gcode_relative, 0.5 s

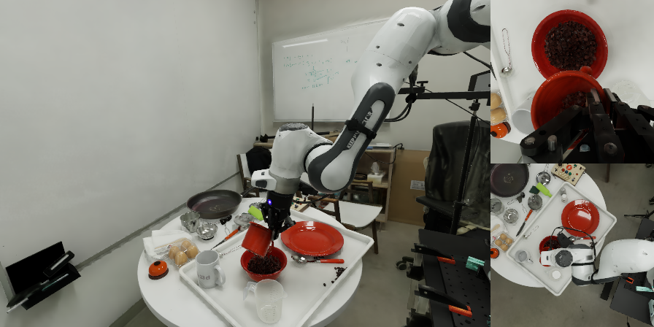R 595 126 202, 20 -2 -98, -92 35 -19, 10. Camera 316 720 617, 50 -82 -27, -86 -51 -5

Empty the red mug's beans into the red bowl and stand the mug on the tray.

G91 G1 X13.1 Y12.4 Z-3.2 A3.5 B-0.7 C0.7 S0.4
